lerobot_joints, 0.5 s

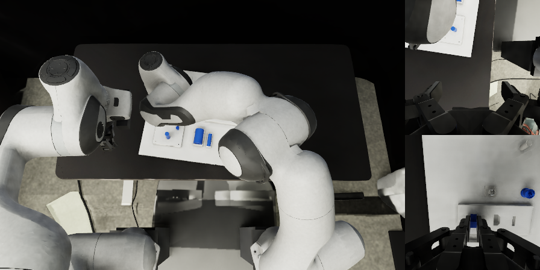R joints 21 42 18 -100 -18 139 12, 524 155 40, 0 -1 -100, -14 -99 1, 9. L joints 1 -42 0 -153 0 112 45, 329 255 327, 0 -1 -100, -100 -2 0, 85. Camera 62 6 1108, 31 0 -95, 0 -100 0
{"right_j1.pos": 21.2, "right_j2.pos": 42.2, "right_j3.pos": 17.7, "right_j4.pos": -99.8, "right_j5.pos": -18.3, "right_j6.pos": 139.0, "right_j7.pos": 12.0, "right_grip.pos": 11, "left_j1.pos": 0.6, "left_j2.pos": -41.6, "left_j3.pos": 0.3, "left_j4.pos": -152.8, "left_j5.pos": -0.3, "left_j6.pos": 111.5, "left_j7.pos": 45.4, "left_grip.pos": 100}

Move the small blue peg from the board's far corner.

{"right_j1.pos": 21.2, "right_j2.pos": 42.4, "right_j3.pos": 17.7, "right_j4.pos": -99.6, "right_j5.pos": -18.4, "right_j6.pos": 139.1, "right_j7.pos": 12.0, "right_grip.pos": 28, "left_j1.pos": 0.6, "left_j2.pos": -41.6, "left_j3.pos": 0.3, "left_j4.pos": -152.8, "left_j5.pos": -0.3, "left_j6.pos": 111.5, "left_j7.pos": 45.4, "left_grip.pos": 100}
